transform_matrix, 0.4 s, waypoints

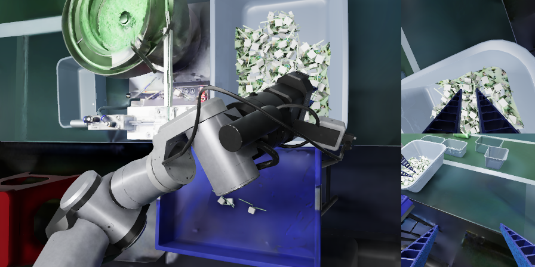R 231 -410 199, 73 32 -60, 39 -92 -2, 103. L 384 -70 82, 29 -33 -90, -85 34 -40, 25. Camera 301 -201 856, 2 41 -91, 1 -91 -41
right matrix: 0.557 0.392 0.732 0.231 0.223 -0.920 0.323 -0.410 0.800 -0.017 -0.600 0.199; gripper: 0.103
left matrix: -0.435 -0.853 0.289 0.384 -0.882 0.339 -0.329 -0.070 0.182 -0.398 -0.899 0.082; gripper: 0.025

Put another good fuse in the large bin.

left matrix: -0.470 -0.847 0.249 0.281 -0.865 0.386 -0.321 -0.061 0.176 -0.366 -0.914 0.131; gripper: 0.026
